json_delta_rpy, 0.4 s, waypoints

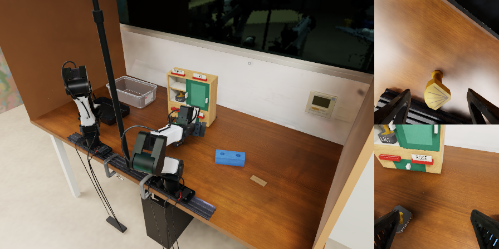R 280 -176 163, 84 23 -50, 26 -96 1, 92. L 107 387 54, -1 -1 -100, 53 -85 0, 70. Camera -598 -742 901, 67 47 -57, 57 -82 -1

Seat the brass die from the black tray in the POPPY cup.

{"right": {"position": {"x": 1.3, "y": 11.3, "z": 9.6}, "rotation": {"roll": -1.8, "pitch": -6.5, "yaw": 6.3}, "grip": 0.94}, "left": {"position": {"x": -0.3, "y": 0.4, "z": 0.2}, "rotation": {"roll": 0.3, "pitch": -0.1, "yaw": 0.0}, "grip": 0.00}}
